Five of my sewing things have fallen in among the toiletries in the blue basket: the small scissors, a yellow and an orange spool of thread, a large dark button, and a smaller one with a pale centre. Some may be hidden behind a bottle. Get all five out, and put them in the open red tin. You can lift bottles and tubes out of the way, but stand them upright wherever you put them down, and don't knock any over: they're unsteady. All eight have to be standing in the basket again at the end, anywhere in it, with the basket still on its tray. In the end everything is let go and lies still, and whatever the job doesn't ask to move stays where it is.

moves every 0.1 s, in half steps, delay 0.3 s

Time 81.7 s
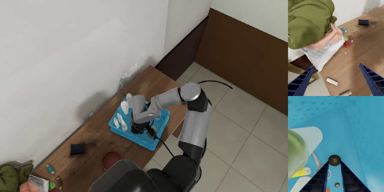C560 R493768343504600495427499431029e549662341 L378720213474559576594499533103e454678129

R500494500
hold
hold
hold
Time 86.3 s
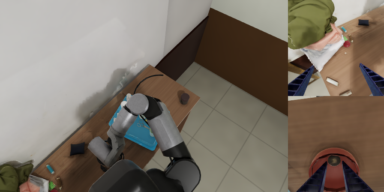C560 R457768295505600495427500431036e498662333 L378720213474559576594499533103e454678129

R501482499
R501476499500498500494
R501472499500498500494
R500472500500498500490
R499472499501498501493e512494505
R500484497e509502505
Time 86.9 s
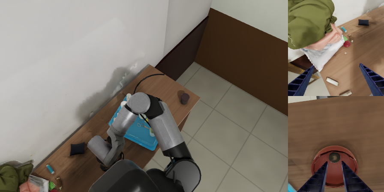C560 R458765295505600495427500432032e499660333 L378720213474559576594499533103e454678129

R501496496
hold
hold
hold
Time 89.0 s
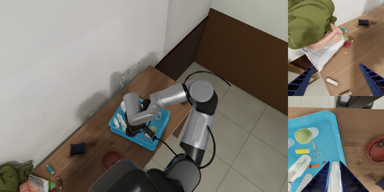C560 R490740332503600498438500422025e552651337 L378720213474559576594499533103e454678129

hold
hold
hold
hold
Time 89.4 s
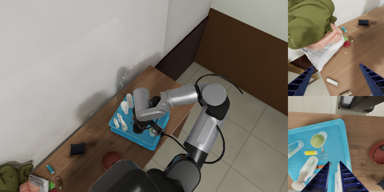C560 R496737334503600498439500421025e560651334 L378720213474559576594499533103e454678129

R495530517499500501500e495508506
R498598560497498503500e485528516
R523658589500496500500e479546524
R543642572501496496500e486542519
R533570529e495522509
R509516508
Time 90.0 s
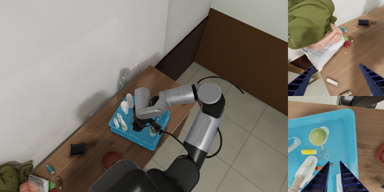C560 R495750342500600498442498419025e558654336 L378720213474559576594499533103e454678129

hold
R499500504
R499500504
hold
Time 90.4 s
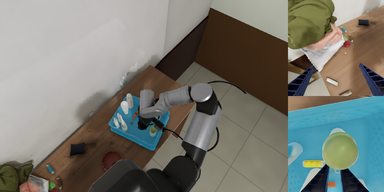C560 R500763348503600498443500418025e557658338 L378720213474559576594499533103e454678129

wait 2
R500510500
R500518500
R501516499
R501514499
R501518499
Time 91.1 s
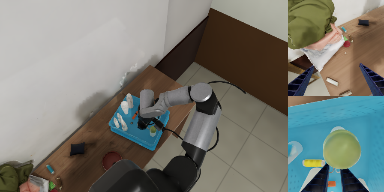C560 R500764349502600498443500418025e557659338 L378720213474559576594499533103e454678129

R503516497
R503510500
R501506501
R501506499
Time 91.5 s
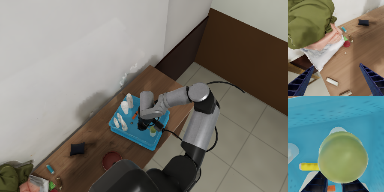C560 R500767349502600498443500418025e555660339 L378720213474559576594499533103e454678129

R501506499e504512501
R501504499499502499494e504512501
R503504497499502499494
R503504500500500500488
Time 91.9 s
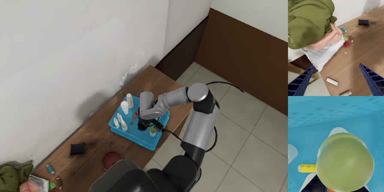C560 R500768349502600498443500418025e555660339 L378720213474559576594499533103e454678129

R506504500500500500489
R506502500499500499491
R507502498500500497493
R506502500500500497495
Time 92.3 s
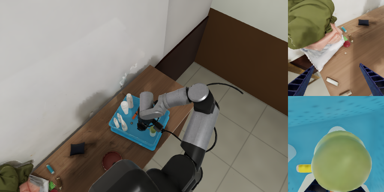C560 R499769349502600498442499418014e556662339 L378720213474559576594499533103e454678129

R504502498500500500495
R504502498499500499495
R504502498499500499495
R504494498499500499504
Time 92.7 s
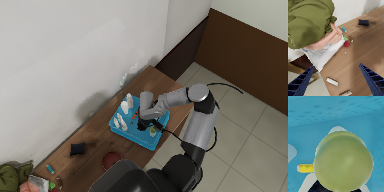C560 R499769349502600498443499418008e556662339 L378720213474559576594499533103e454678129

R504484498
R500476500
R493472499
R493472499
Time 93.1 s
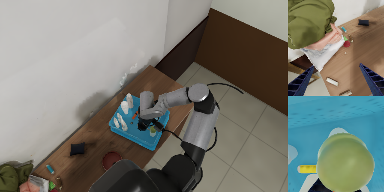C560 R500769349502600497443499418008e556662339 L378720213474559576594499533103e454678129

R494472498
R496482499
R496492499
R496496499
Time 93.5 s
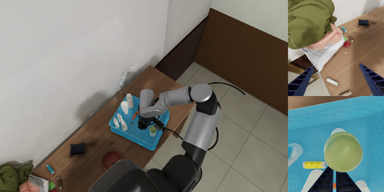C560 R501764349503600497442499418008e557660338 L378720213474559576594499533103e454678129

R496496499
R496496499
R496498499
hold
hold
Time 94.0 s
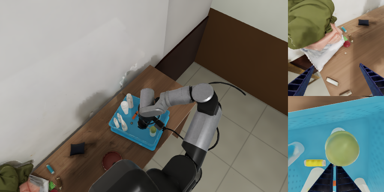C560 R500762349503600497442499418008e558659338 L378720213474559576594499533103e454678129

hold
R473466473500486503500e494490500
R434396415499454504500e480470498
R428348373500428503500e471454496
R460374395506436500500e476460494
R489444455506468500500e489480498
R499488492501492499500
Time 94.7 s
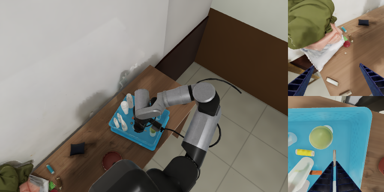C560 R493749337502600496461497408008e556656338 L378720213474559576594499533103e454678129

hold
hold
hold
hold
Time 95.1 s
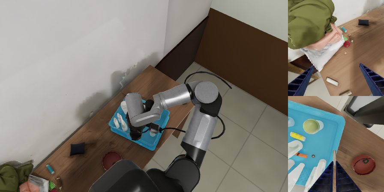C560 R489737328503600499481499402008e553651337 L378720213474559576594499533103e454678129

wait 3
R493502499500496500500e493500502
R477510493500486500500e474504509
R457522486500474500500e447508517
R439534475500464500500e423514520
R427544462501456499500e403520519
R420552448501452499500e392526514
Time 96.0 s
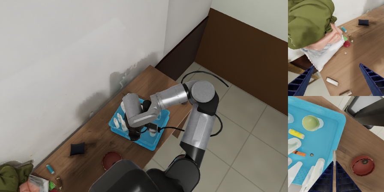C560 R488738328504600499485500401008e551652338 L378720213474559576594499533103e454678129

R421554438500448500500e388530505
R426556432497448500500e394532497
R433554428497452500500e401534488
R448546432499460501500e415532484
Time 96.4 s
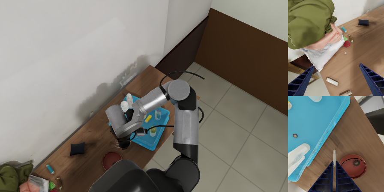C560 R471748319504600502520501402008e529656341 L378720213474559576594499533103e454678129

R462536443499470501500e437526484
R478522465497482500500e462516488
R491510486500492500500e486506495
hold
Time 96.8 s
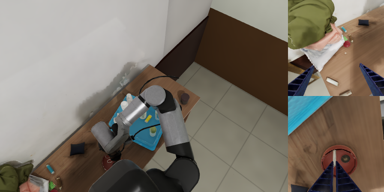C560 R458758306503600502550500414008e511662339 L378720213474559576594499533103e454678129

hold
hold
hold
R501510499
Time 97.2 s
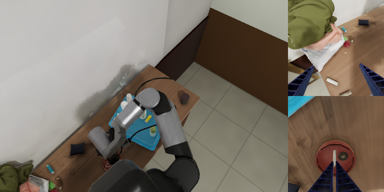C560 R456759303503600502555500417008e506664338 L378720213474559576594499533103e454678129

R500520497
R500526494
R497524497
R499516499
R500516500
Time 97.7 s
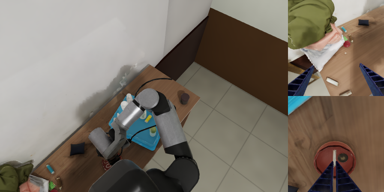C560 R456762302503600502556500417008e506665338 L378720213474559576594499533103e454678129

R497516500
R499518499
R497510500
R500504500497502500514
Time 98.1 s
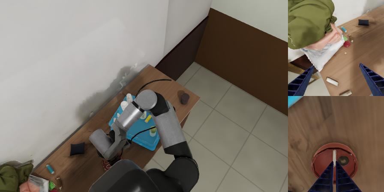C560 R456766302503600502556500417008e505667338 L378720213474559576594499533103e454678129

R497500500499500501513
R499500501500500500509
hold
hold
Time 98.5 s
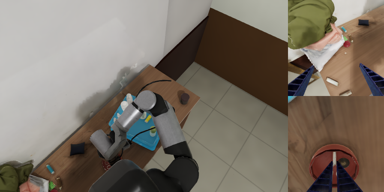C560 R456767302503600502556499417015e505668338 L378720213474559576594499533103e454678129

hold
R500490500
R500478500
R497472500
R499472499
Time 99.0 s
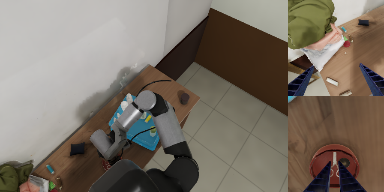C560 R456767302504600502555499417019e505668338 L378720213474559576594499533103e454678129

R500478500500500500540
R500482500500500500540
R500490500500500500527
R500496500500500500508
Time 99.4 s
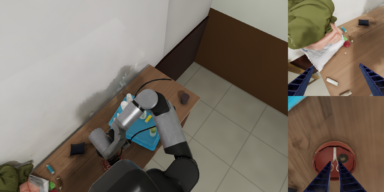C560 R456762302504600501555499417026e505666338 L378720213474559576594499533103e454678129

hold
hold
hold
R507486519503506500500e514490505
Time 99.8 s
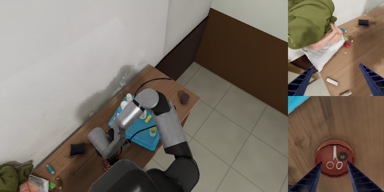C560 R456761302504600501555499417059e507664338 L378720213474559576594499533103e454678129

R524448564505520497500e546466511
R545402606508538494500e583440515
R564370618508548494500e608430508
R574362597503548497500e616436499
R571380565499538499500e604452491
R546422535499524501500e567472490
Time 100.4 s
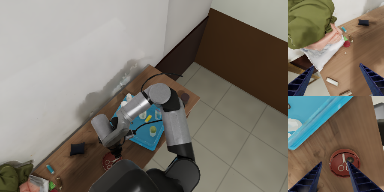C560 R462751314508600504543500409059e515658340 L378720213474559576594499533103e454678129

R518468513499510501500e528490495
R503494503
hold
hold
